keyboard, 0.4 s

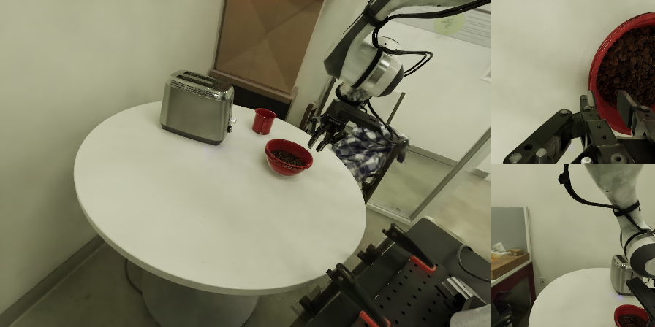R 320 350 691, -20 98 -1, -98 -20 -1, 28. Camera 455, 13 56 82, 97 -23 0

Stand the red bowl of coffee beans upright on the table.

> d1 f13 x1
